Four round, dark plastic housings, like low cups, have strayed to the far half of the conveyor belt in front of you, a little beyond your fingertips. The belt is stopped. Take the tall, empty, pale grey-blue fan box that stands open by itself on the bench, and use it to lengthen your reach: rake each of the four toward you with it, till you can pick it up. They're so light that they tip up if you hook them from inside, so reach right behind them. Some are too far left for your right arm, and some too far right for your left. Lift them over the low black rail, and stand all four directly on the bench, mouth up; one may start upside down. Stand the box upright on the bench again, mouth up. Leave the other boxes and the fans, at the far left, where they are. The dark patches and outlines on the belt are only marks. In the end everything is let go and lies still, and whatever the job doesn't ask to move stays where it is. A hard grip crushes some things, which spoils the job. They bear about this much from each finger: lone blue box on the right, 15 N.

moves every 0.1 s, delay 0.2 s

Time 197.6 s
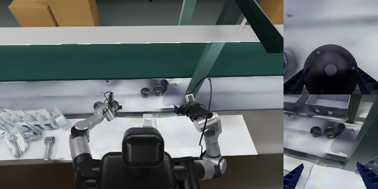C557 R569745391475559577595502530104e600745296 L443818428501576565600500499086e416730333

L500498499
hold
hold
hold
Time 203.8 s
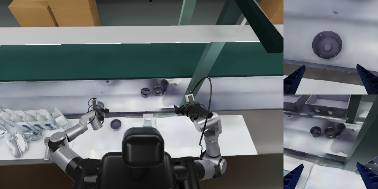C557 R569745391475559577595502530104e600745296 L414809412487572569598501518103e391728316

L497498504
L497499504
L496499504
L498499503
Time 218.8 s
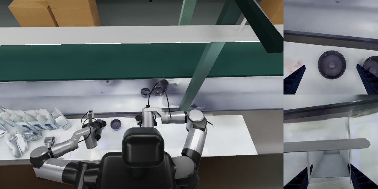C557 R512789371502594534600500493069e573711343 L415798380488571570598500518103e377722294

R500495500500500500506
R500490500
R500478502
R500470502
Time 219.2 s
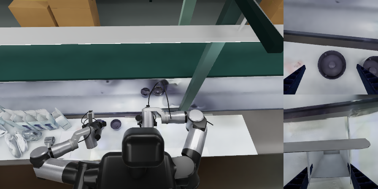C557 R512788371503594534600500493069e573710343 L415798380488571570598500518103e377722294

R499474503
R498482502
R499491501
R499496502
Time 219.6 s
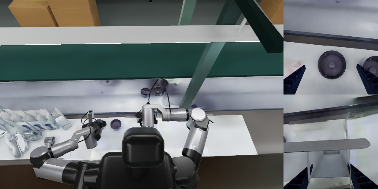C557 R512779371503594534600500493069e574706343 L415798380488571570598500518103e377722294

R500499501
R500499501
R500498501
R500498501
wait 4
R501500509502499500500
R501500518505498500500
R502501529509498500500
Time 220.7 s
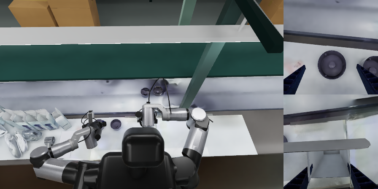C557 R512777372502594535600500494069e574705343 L415798380488571570598500518103e377722294

R502502534510497500500
R504502533510497500500
R504502534510497501500
R504503534510497500500
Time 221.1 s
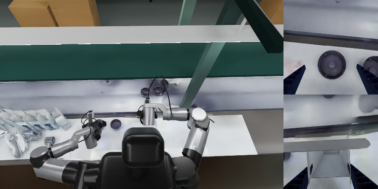C557 R511777384499588547600502499069e575705343 L415798380488571570598500518103e377722294

R504503535511497500500
R502503520506498500500
R504503520506499500500e502511498
R502502531509498500500e502514497
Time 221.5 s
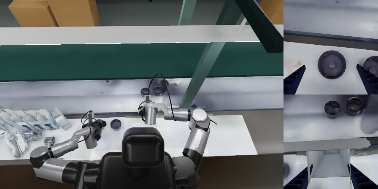C557 R512777398495580560600503504069e576707342 L415798380488571570598500518103e377722294

R501504534510497501500
R500503520506498501500
R503505519505498500500
R502504530508497500500
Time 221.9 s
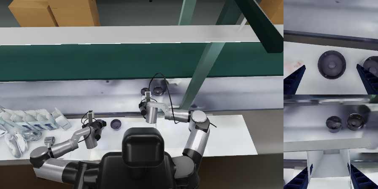C557 R512776409492572569600503508069e577711342 L415798380488571570598500518103e377722294

R504506535509498500500
R502506519505499500500
R502506520504499500500
R500506529507497500500
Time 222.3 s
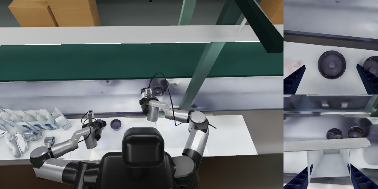C557 R513777421490564576599503511069e576714341 L415798380488571570598500518103e377722294

R503508535508497500500e492518499
R503508519504499500500e495514499
R502507520503500501500
R500507530506498500500
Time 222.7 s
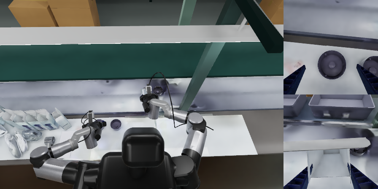C557 R513778432486556582599502515069e574718341 L415798380488571570598500518103e377722294

R503510535507498500500
R504509520503499500500
R503509520503500499500
R500510529505499500500
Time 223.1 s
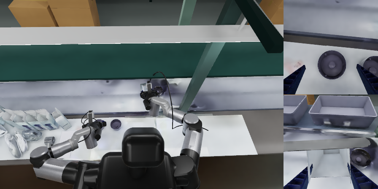C557 R513780443484549585598502518069e569722342 L415798380488571570598500518103e377722294

R502513532505498500500
R505520525503499499500
R503528518
R501528510
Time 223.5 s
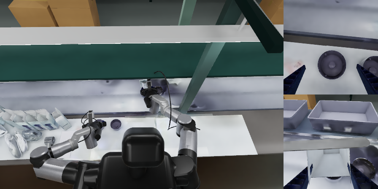C557 R512784455481544588598501520069e560726342 L415798380488571570598500518103e377722294

R504522506
R504509500497503499500
R501500494494504499500
R497491488490505498500
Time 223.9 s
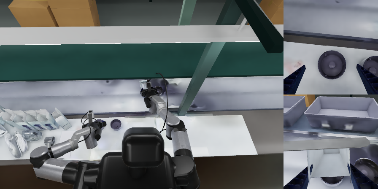C557 R513794458482545588598501520069e547729341 L415798380488571570598500518103e377722294

R495490481486508498500
R491488476486509499500
R491489472487510499500
R492492468490507500500e510496501
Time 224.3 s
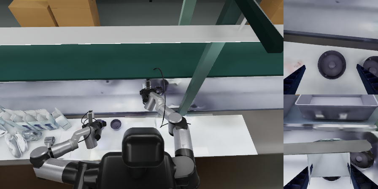C557 R513791452493559580600500508069e550723344 L415798380488571570598500518103e377722294

R492494466494504500500e519501499
R496500476496503501500
R495500476
R498500469498501500500
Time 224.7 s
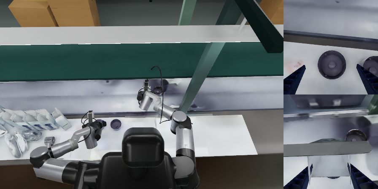C557 R511788440501569573600500498069e554720345 L415798380488571570598500518103e377722294

R497502476
R496502481
R501501480499500500500
R500497486
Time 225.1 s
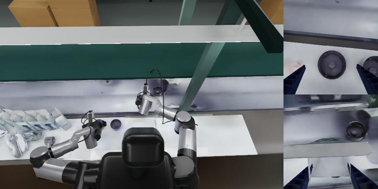C557 R510788430502570571600500498069e559720344 L415798380488571570598500518103e377722294

R499492496501499500500
R500480503504500500500e505498499
R500472504505500500500
R499477503504500500500
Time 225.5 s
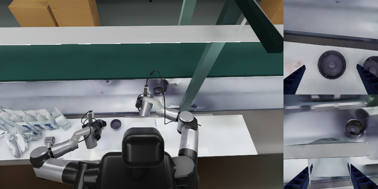C557 R511785427502569572600500498069e563719344 L415798380488571570598500518103e377722294

R499484502
R499493501
R500497501
hold
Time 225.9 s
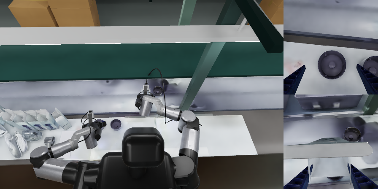C557 R510777428502566575600500498069e564717344 L415798380488571570598500518103e377722294

hold
R506502505502500500500
R511503510503499500500
R520508516504499500500
R525509522506499500500
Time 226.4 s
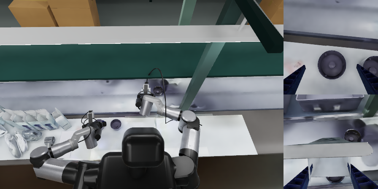C557 R511776429501565576600500499069e565717344 L415798380488571570598500518103e377722294

R525510520505500499500
R524510519505499499500
R524510522506498500500
R528511521505500500500
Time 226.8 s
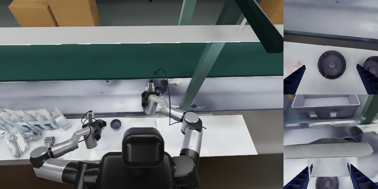C557 R519778438499558581600501501069e569719343 L415798380488571570598500518103e377722294

R527510521505500499500
R527510523506499499500
R526511521505499500500
R524514520504499500500
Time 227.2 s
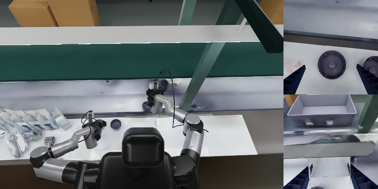C557 R529781448497550586600500503069e571722341 L415798380488571570598500518103e377722294

R523514522505499500500
R521514518504500500500e488516498
R514520512
R506527510
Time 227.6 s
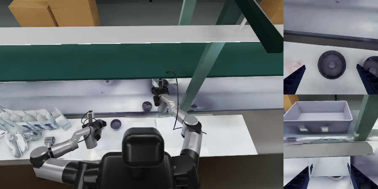C557 R538785457495544590600500505069e568726340 L415798380488571570598500518103e377722294

R503526506
R503519504
R503508500497499499500
R501500496494498499500
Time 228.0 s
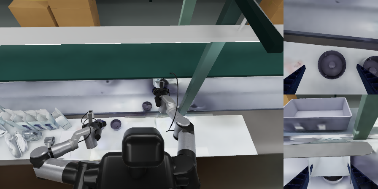C557 R540794461495543590600501505069e560730340 L415798380488571570598500518103e377722294

R504491491491496498500
R501490485487493498500
R504489479486492498500
R505489475487491498500
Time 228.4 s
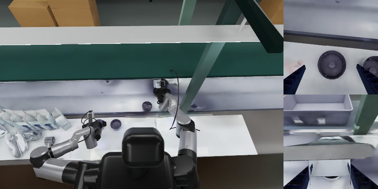C557 R542794458493553585600501508069e563725342 L415798380488571570598500518103e377722294

R507493470490493498500
R507496468493494499500
R504499465494496499500
R506500464494498499500
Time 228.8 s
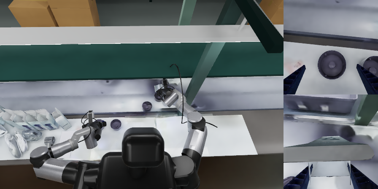C557 R545789448486566574598500518069e576714341 L415798380488571570598500518103e377722294

R503501463494498499500e527495484
R505501464495499499500e525497483
R502500472496500500500
R502500478497499500500
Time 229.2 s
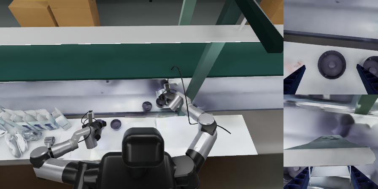C557 R549788434486572568598499521069e588709336 L415798380488571570598500518103e377722294

R500495489
R501491497501500500500
R499480503504500501500
R499472504505500501500
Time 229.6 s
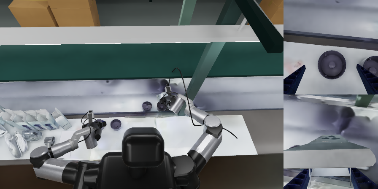C557 R550787427486574566598500522069e593707332 L415798380488571570598500518103e377722294

R499475504504500501500
R498484502503500501500
R500494500
R499498500
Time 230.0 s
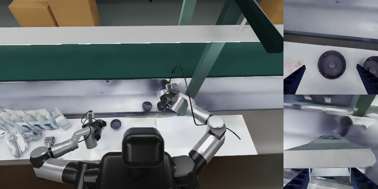C557 R550778429485570570598500522069e596704331 L415798380488571570598500518103e377722294

hold
hold
R501500493498502500500
R502499486497504501500
R503497476496507502500
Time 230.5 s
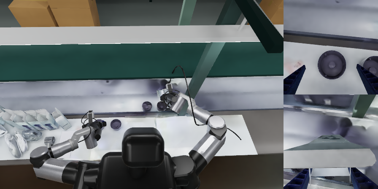C557 R550777428485570570598500521069e596703330 L415798380488571570598500518103e377722294

R504498467494509502500
R503499470494507501500
R503498470494508501500
R504497467493510502500
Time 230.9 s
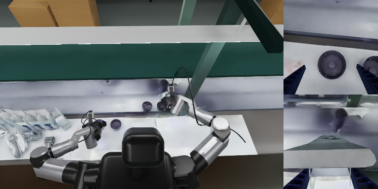C557 R552776418491574566599503510069e600700327 L415798380488571570598500518103e377722294

R503497467493509502500
R504497467494509501500
R504497465494510501500e508499490
R504497466493509502500e507500491
